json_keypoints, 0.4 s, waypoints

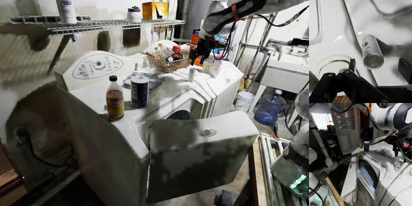R 523 -405 125, 14 -12 -98, 61 79 -1, 68. Camera 355 615 427, 34 -78 -52, -90 -43 7
{"arm": {"points": [506.2, -390.5, 243.3, 496.5, -440.3, 126.0, 549.9, -370.4, 125.0]}}

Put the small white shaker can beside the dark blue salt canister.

{"arm": {"points": [518.0, -400.2, 201.0, 510.1, -450.7, 83.9, 563.9, -381.0, 83.3]}}
